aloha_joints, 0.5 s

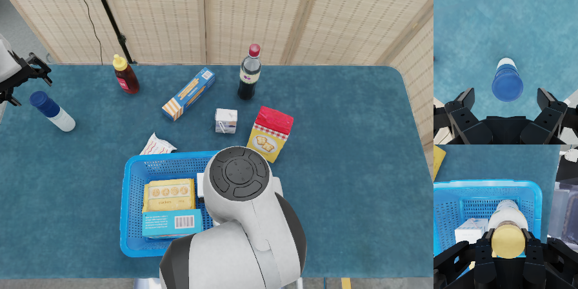R joints 14 -17 21 -150 8 133 63, 338 -17 218, -1 0 -100, -98 -17 1, 36. L joints 23 24 3 -101 -1 125 111, 591 532 201, 0 1 -100, -77 64 0, 85. Camera 250 2 855, 36 3 -93, 12 -99 1
[0.397, 0.418, 0.052, -1.768, -0.022, 2.189, 1.936, 1.00, 0.244, -0.302, 0.363, -2.621, 0.147, 2.324, 1.101, 0.43]

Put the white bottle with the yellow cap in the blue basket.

[0.397, 0.418, 0.052, -1.768, -0.022, 2.189, 1.936, 1.00, 0.254, -0.283, 0.360, -2.616, 0.141, 2.346, 1.115, 0.00]
